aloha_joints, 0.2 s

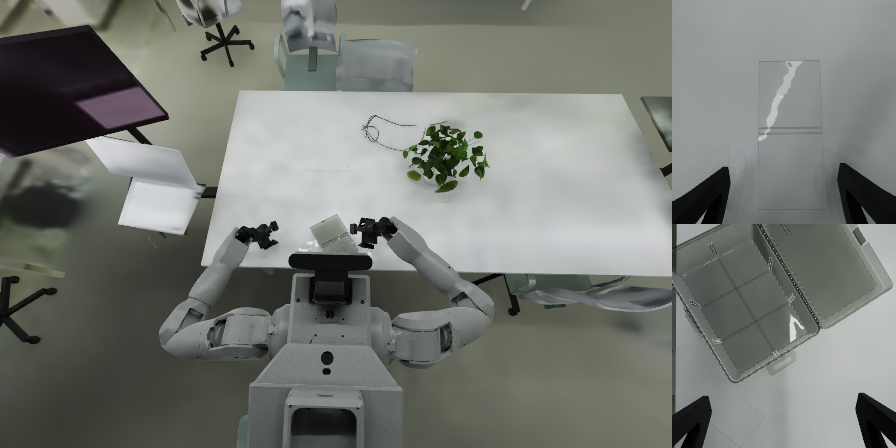R joints -16 -49 38 118 10 -41 64, 438 -109 148, 11 47 -88, 99 -1 12, 89. L joints -9 52 -13 -103 3 32 50, 457 327 36, 27 -43 -86, -86 -50 -3, 67. Camera 1 -17 1339, 38 2 -92, 3 -100 -1
[-0.162, 0.909, -0.224, -1.791, 0.056, 0.550, 0.873, 0.74, -0.272, -0.858, 0.664, 2.066, 0.181, -0.712, 1.124, 0.99]

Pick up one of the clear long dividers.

[-0.169, 0.906, -0.226, -1.791, 0.053, 0.551, 0.861, 0.75, -0.274, -0.852, 0.666, 2.059, 0.176, -0.710, 1.131, 0.99]
